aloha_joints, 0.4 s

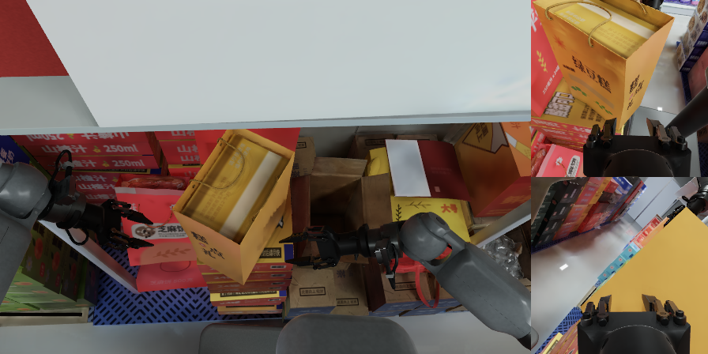R joints -1 17 -36 120 32 17 -49, 335 1 62, -4 91 -42, 68 33 65, 52. L joints 56 40 -15 -103 -78 1 74, 337 304 136, 5 -65 -76, -97 -20 11, 52. Camera 33 57 1077, 43 0 -90, 4 -100 2
[0.974, 0.703, -0.253, -1.800, -1.364, 0.025, 1.290, 0.59, -0.015, 0.301, -0.637, 2.100, 0.564, 0.296, -0.855, 0.58]

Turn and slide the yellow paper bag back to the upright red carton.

[0.974, 0.703, -0.253, -1.800, -1.364, 0.025, 1.290, 0.58, 0.162, 0.495, -0.739, 2.174, 0.366, 0.192, -0.953, 0.58]
